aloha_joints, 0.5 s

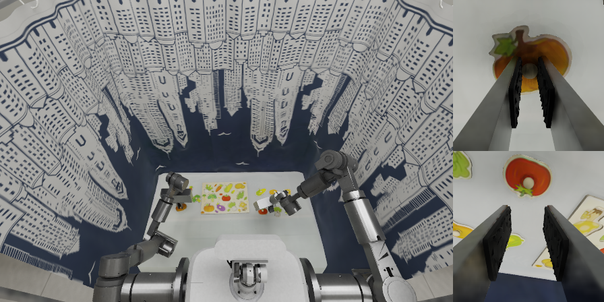R joints 12 98 -53 -98 -116 -35 104, 490 -156 79, 32 12 -94, -35 94 0, 26. L joints -116 -93 115 -96 -10 121 -29, 504 341 29, -1 1 -100, 0 -100 -1, 12. Camera -114 46 1277, 65 1 -76, 1 -100 -1
[-2.026, -1.615, 2.008, -1.679, -0.171, 2.111, -0.502, 0.13, 0.208, 1.711, -0.926, -1.714, -2.019, -0.611, 1.817, 0.27]

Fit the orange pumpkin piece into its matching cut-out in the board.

[-2.040, -1.619, 2.006, -1.693, -0.175, 2.136, -0.506, 0.08, 0.202, 1.705, -0.930, -1.717, -2.030, -0.611, 1.821, 0.28]
